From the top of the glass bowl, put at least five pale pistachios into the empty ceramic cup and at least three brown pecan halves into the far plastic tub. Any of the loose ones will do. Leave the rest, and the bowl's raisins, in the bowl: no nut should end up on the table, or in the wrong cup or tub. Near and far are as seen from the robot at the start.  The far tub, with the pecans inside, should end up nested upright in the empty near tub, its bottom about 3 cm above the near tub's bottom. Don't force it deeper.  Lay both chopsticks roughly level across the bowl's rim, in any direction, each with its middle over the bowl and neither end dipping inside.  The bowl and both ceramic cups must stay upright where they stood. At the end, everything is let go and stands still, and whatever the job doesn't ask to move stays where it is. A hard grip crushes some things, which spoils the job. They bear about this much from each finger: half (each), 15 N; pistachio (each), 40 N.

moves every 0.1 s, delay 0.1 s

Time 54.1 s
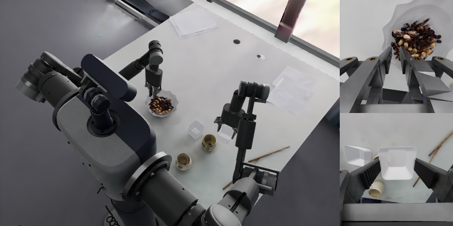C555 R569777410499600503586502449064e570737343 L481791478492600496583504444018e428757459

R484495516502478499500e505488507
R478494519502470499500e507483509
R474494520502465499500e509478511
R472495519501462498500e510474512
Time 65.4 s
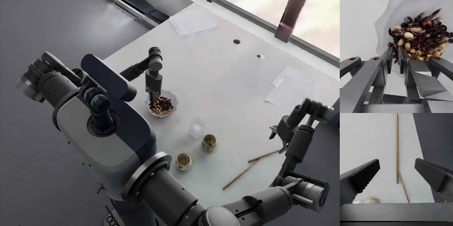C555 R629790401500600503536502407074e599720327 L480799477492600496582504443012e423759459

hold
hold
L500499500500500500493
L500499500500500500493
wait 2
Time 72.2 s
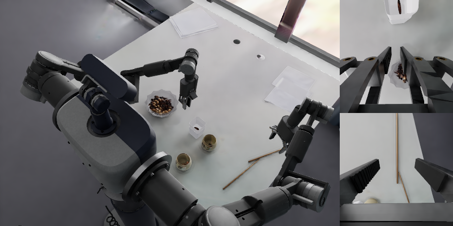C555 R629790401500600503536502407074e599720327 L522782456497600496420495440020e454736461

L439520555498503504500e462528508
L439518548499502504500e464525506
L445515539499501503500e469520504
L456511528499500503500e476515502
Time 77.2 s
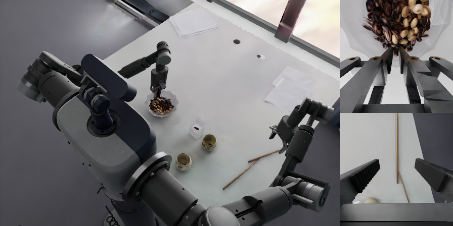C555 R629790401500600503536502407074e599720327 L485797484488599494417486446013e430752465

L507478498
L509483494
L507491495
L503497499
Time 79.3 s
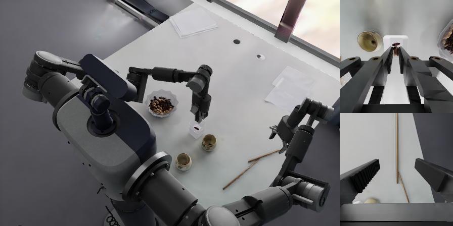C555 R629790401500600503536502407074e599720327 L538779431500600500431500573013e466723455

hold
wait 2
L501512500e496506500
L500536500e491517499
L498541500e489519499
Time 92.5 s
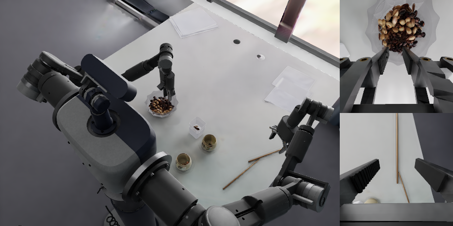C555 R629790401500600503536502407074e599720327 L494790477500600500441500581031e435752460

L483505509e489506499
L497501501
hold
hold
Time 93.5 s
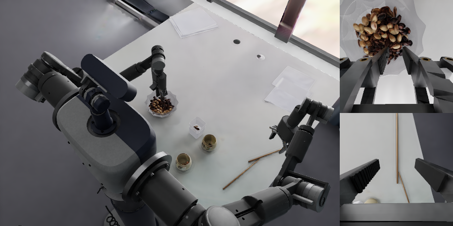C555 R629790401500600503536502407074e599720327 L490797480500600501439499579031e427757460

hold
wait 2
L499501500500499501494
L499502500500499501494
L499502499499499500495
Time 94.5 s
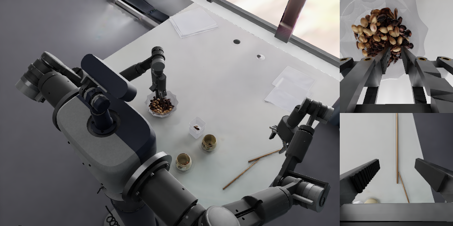C555 R629790401500600503536502407074e599720327 L489798479499600500438500578025e425757461

L500502501
L500502501
L499502501
L499503501
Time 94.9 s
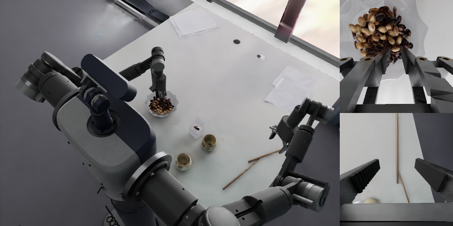C555 R629790401500600503536502407074e599720327 L489799480500600500438500578025e424757461

L500503500
hold
L500501500
L500501500
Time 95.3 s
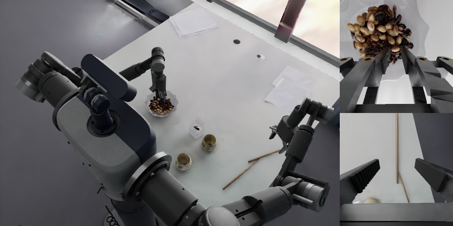C555 R629790401500600503536502407074e599720327 L489800480500600500438500578025e424757461

L499502500
hold
L500501499
L500501499
L500502500
hold
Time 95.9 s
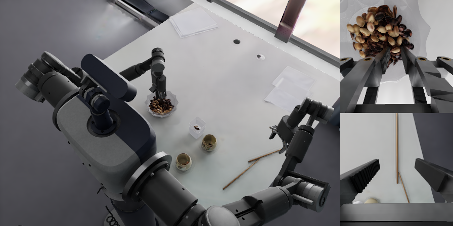C555 R629790401500600503536502407074e599720327 L489800479499600500438500578025e424758461

hold
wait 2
L500500500500500500488
L500500500500500500488
L500500500500500500493
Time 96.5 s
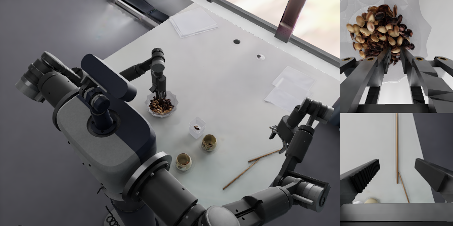C555 R629790401500600503536502407074e599720327 L489801479499600500438500578018e424758461

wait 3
L500500500500500500506
hold
L500495500
L500490500
L501480500
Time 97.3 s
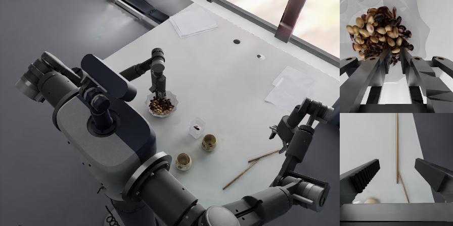C555 R629790401500600503536502407074e599720327 L488800479498600500438499578018e425757461

L502472501
L504476496
L506483491
L504491494
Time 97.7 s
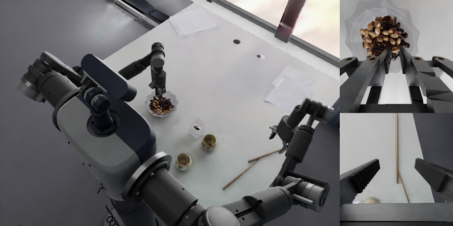C555 R629790401500600503536502407074e599720327 L489791478498600500438499578018e428755462

L502497499
hold
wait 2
L508501490499503499500e503500498
L529505462496509497500e511499492
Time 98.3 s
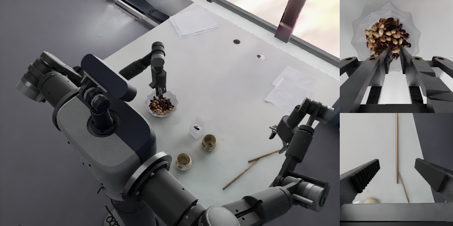C555 R629790401500600503536502407074e599720327 L490790476499600499439500579018e431754460

L550507425492517494500e520499484
L558506392489523492500e526498478
L553502369486524492500e528497473
L538497361485524493500e529495471
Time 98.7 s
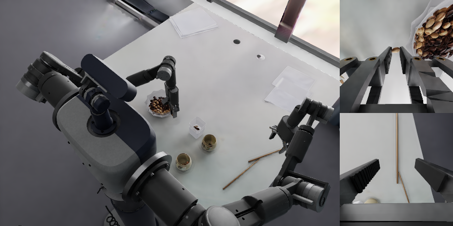C555 R629790401500600503536502407074e599720327 L514792433508598482466520592018e440753453

L521493370486522495500e526494473
L507492396489517497500e521494478
L500494437494510499500e512496486
L499498476498504500500e505498494
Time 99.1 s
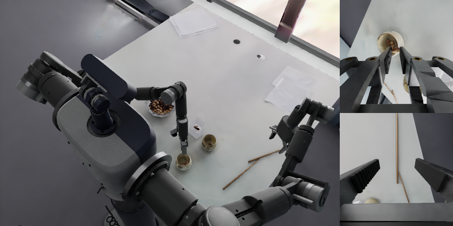C555 R629790401500600503536502407074e599720327 L519790392507593465490536593018e448751445

L500500496
hold
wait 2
L501503498
L501507496
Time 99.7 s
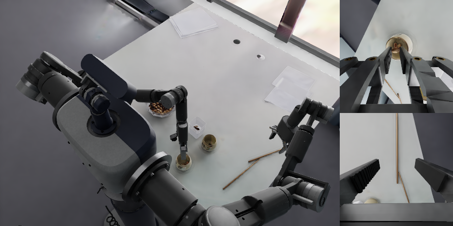C555 R629790401500600503536502407074e599720327 L519790388506593464492537593018e449751444

L500508496
L500507497
L500507498
L501506498
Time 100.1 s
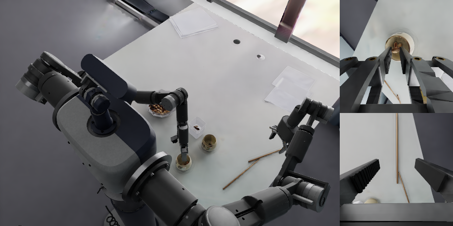C555 R629790401500600503536502407074e599720327 L520792387506593463491537592018e448752443

L500505498500499499500
L500505498
L500505498
L500504498
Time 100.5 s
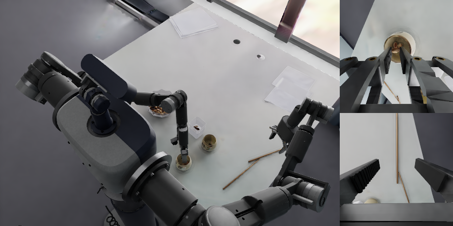C555 R629790401500600503536502407074e599720327 L520794386507593463491537592018e447753442

L500504498
L500503499
L500503499
L500503499
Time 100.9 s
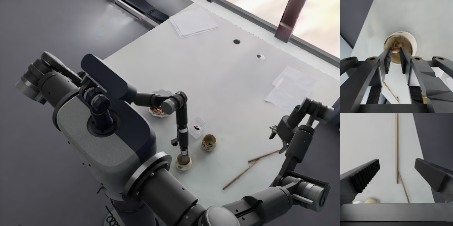C555 R629790401500600503536502407074e599720327 L520796385507593463490537592018e447753442

L500502499
L500502499
L500503499
L500503499
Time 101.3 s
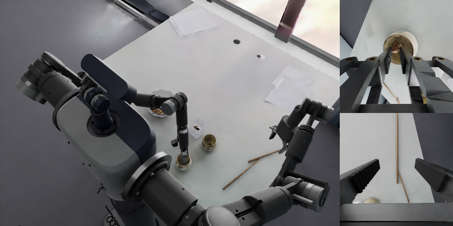C555 R629790401500600503536502407074e599720327 L520797385507593463490537592018e447753442

L500502499
L500502499
L500502499
L500503499e498503494
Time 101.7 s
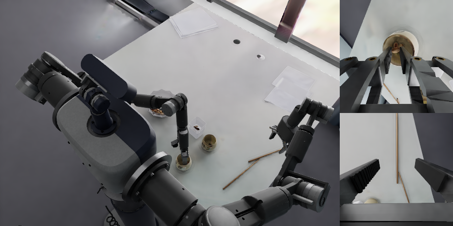C555 R629790401500600503536502407074e599720327 L520798384507593463490537592018e447754441

L500503499e498503493
L500501498
hold
hold
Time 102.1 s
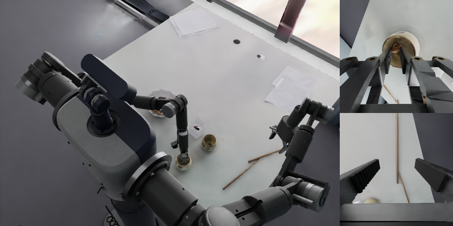C555 R629790401500600503536502407074e599720327 L520799384507593464491537593018e446755440

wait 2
L499500502500500500514
L498500503500500500506
L498495504
L499490505
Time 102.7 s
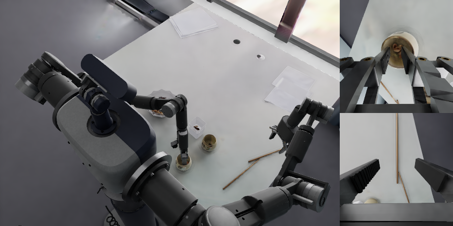C555 R629790401500600503536502407074e599720327 L520798385507593464491537593025e446754441

L500485507
L500481508
L500476509
L499473511
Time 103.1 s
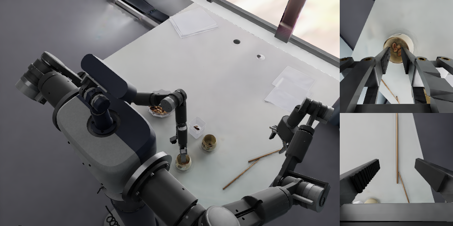C555 R629790401500600503536502407074e599720327 L519793388506593464491537593025e447753442

L501484506
L502496501e502496507
L500500500e500498506
L500500503
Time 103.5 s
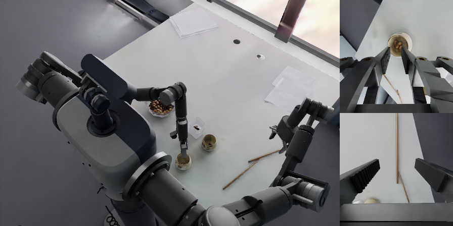C555 R629790401500600503536502407074e599720327 L519786389507593463491538592025e449751444

hold
hold
L497504516502498502500e497500506
L488512559508493507500e491499520
L473517612514485512500e482496538
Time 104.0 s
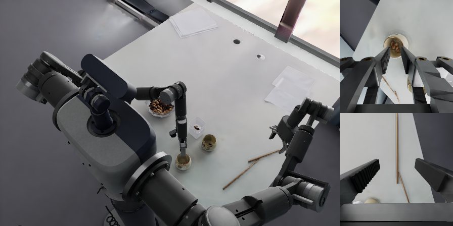C555 R629790401500600503536502407074e599720327 L517788396505594466488534593025e448750447

L455512651518479517500e473491553
L433498670520474520500e467485561
L457493600512484511500e479489537
L447482594510483511500e477486536
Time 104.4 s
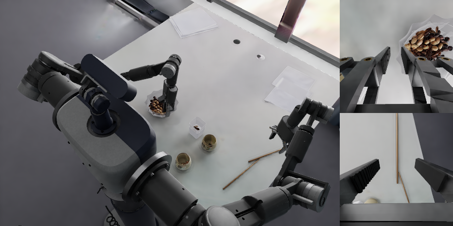C555 R629790401500600503536502407074e599720327 L497790454488599490456504590025e438746467

L413465623513475517500e467479546
L406453616513473516500e464475547
L422456580509478512500e470478536
L452471545505487507500e481485522
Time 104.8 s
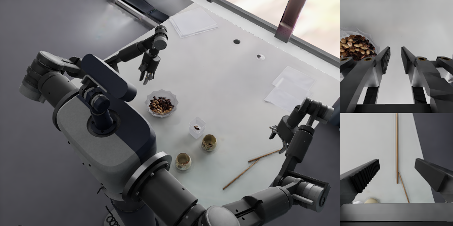C555 R629790401500600503536502407074e599720327 L464776497467595498432478570025e427739482

L482488517502495502500e492494509
L497498504
hold
hold
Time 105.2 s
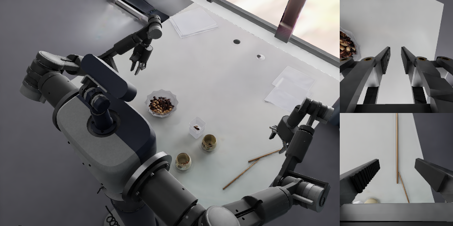C555 R629790401500600503536502407074e599721327 L455770504464593498427473563025e422736487

hold
R498518500e497506500
R495550500e491519497
R493557497499501500500e489522496
R494531495e494512498
R497508498
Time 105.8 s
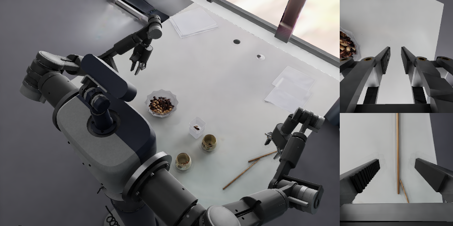C555 R627807400500600502535502406074e596726326 L455770504464593498427473563025e422736487

hold
hold
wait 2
R499499499500500500460
R500499498500500500460
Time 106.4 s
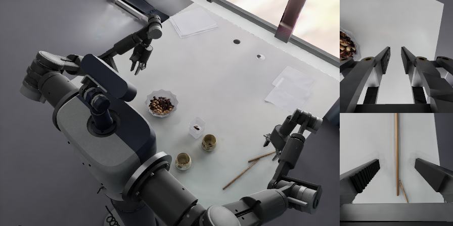C555 R627808400500600502535502406063e596727326 L455771504464593498427473563025e422736487

R500500499500500500460
R500502500500500500480
R500503501
R500502501
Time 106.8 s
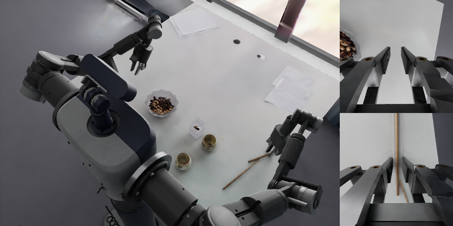C555 R627808400500600502535502406020e596727325 L455771504464593498427473563025e422736487

hold
R499502500
R500502500
R500502500
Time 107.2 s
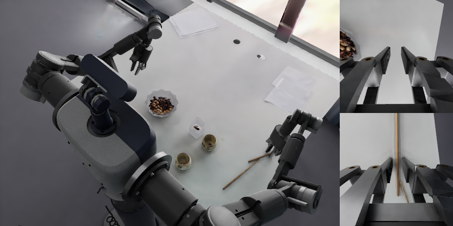C555 R627808400500600502535502406020e596727326 L455771504464593498427473563025e422736487

R500502499
R499502500
R500502500
R500500500
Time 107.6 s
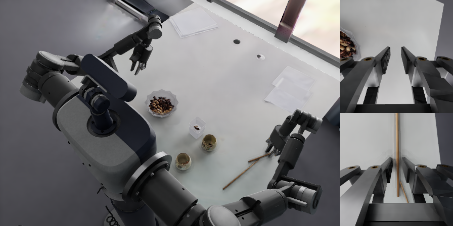C555 R627808400500600502535502406021e596727326 L455771504464593498427473563025e422736487

hold
hold
R500499499
R499498499
hold
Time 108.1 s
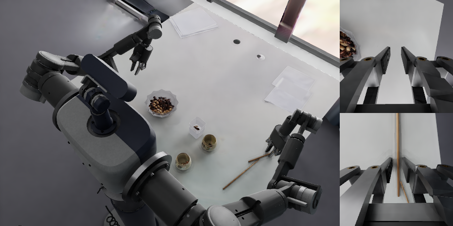C555 R627808400500600503535503406021e596727326 L455771504464593498427473563025e422736487

hold
hold
hold
R500500499500500500485
R500499499500500500485
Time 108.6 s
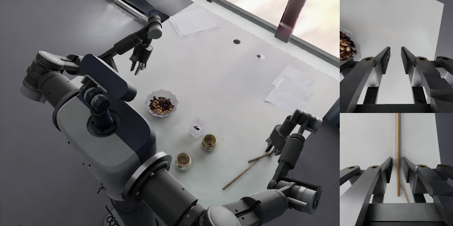C555 R627808400500600503535503406013e596727325 L455771504464593498427473563025e422736487

R501499500500500500493
hold
R500494500
R500489500
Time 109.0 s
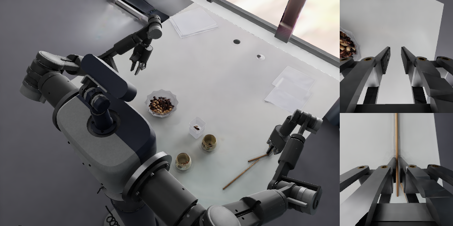C555 R627808400500600502535502406005e596726325 L455771504464593498427473563025e422736487

R501471501
R501454501
R488456509
R475464517
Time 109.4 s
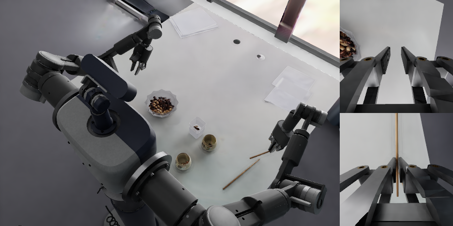C555 R625793400500600502534502406005e597723327 L455771504464593498427473563025e422736487

R468468521
R467468521
R467467521
R467467521
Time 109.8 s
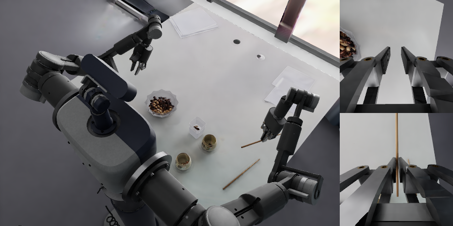C555 R612781407500600502534502406005e595720332 L455771504464593498427473563025e422736487

R467467521
R466467521
R466467521
R466467520
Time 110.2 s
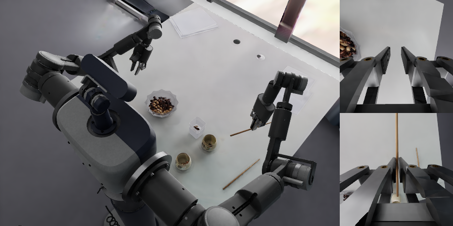C555 R596766416500600502534502406005e590714342 L455771504464593498427473563025e422736487

R480480512
R495493505
R500499501
hold
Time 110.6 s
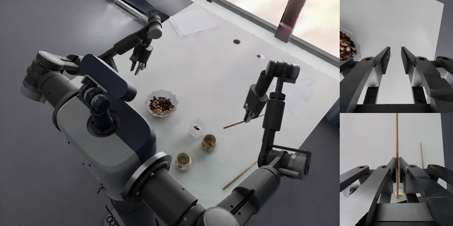C555 R591761419500600503535503406005e587710347 L455771504464593498427473563025e422736487

hold
R497502504e499501501
R488508515503499500500e495503503
R475516529506496500500e490506505
R462522540508495500500e486507509
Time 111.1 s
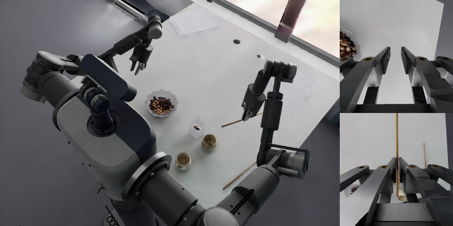C555 R587764426500600508537507407005e585711348 L455771504464593498427473563025e422736487

R447527548510494501500e481508511
R434529552511493502500e477509512
R422530553512493504500e474509513
R412528552513493506500e473509513
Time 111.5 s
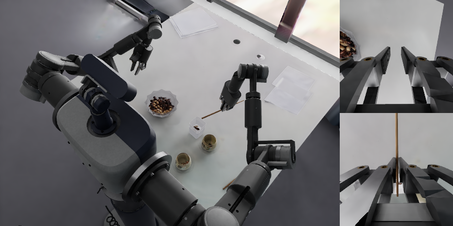C555 R560775449495597526544525414005e576715352 L455771504464593498427473563025e422736487

R407524546513493507500e472509512
R405519539512494508500e472508511
R406515533512495509500e473506511
R412511526511496509500e475506509
